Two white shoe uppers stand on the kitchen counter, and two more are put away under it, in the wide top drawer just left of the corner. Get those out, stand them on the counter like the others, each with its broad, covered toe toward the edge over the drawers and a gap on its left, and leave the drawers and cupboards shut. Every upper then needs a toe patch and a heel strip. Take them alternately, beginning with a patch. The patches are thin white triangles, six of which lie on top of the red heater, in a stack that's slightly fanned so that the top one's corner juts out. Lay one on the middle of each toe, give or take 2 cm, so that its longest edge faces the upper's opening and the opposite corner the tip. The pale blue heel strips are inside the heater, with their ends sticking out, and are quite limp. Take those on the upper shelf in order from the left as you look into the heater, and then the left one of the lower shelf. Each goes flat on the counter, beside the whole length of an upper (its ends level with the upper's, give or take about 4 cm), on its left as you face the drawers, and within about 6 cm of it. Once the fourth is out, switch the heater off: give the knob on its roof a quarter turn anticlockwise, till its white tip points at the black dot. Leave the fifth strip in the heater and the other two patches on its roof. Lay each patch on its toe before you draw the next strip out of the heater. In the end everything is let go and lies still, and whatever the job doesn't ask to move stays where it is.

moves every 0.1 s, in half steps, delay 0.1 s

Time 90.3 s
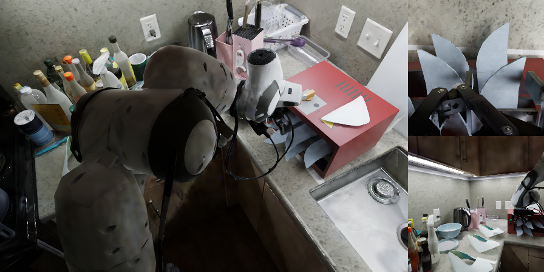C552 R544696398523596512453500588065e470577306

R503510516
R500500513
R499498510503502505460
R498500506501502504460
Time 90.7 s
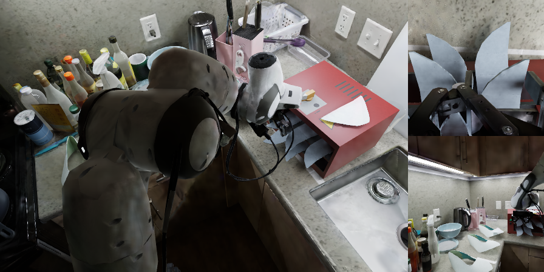C552 R545699399524596512453500588065e471579308

R497502501499500502460
R496504499499500502460
R496504499499500502460
R498502499499500502460
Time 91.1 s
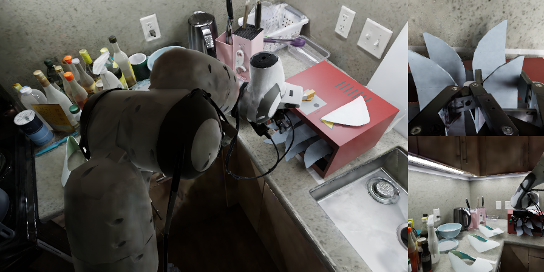C552 R545699400522597514453498588044e472579308

R499502497497500501460
hold
hold
hold
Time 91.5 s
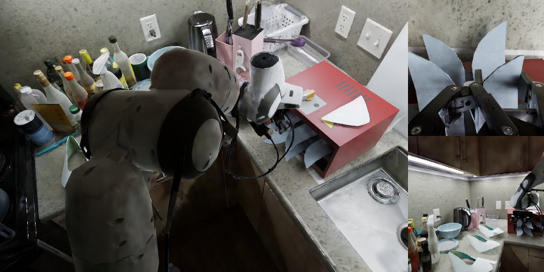C552 R544699400522597513453498588044e472579308

hold
R481492487
R461486477
R438472463
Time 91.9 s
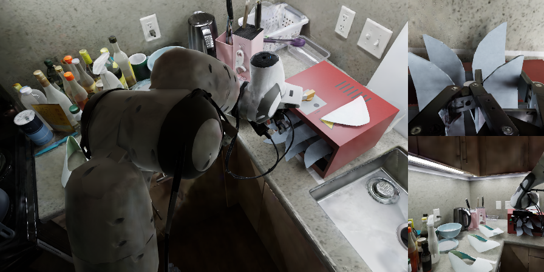C552 R544699400521597513453499588044e471579308

R420458449
R429456447
R427432440
R425412433
